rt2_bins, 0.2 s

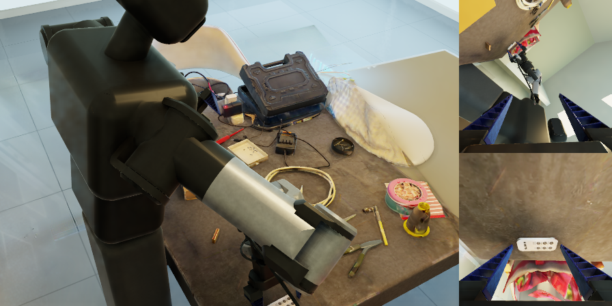R 200 -287 15, 0 -21 -98, 100 0 0, 101. L 262 168 215, 4 -100 -3, 78 1 63, 102. Camera -250 -803 1019, 40 66 -63, 86 -52 0

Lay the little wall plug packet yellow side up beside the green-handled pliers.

0 128 128 129 128 128 128 7 128 128 128 128 128 128 0
